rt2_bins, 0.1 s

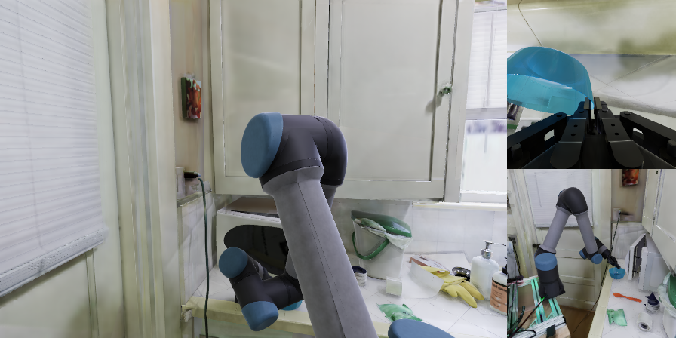R 496 -45 57, 36 -68 -63, 79 59 -18, 4. Camera -155 427 539, 84 -53 -10, -53 -85 0

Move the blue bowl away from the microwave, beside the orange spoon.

0 128 128 128 128 128 128 254
